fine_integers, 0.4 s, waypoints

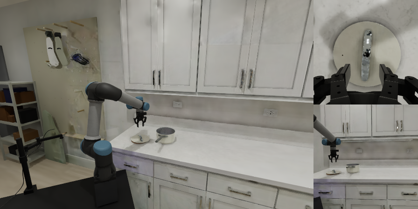R 368 425 173, 2 1 -100, -100 -6 -2, 44. Camera 34 -975 724, 34 91 -22, 94 -34 0
36761,42489,17303,-22675,21394,-109,4392

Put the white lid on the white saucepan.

36605,44646,10786,-21971,22477,-73,4437
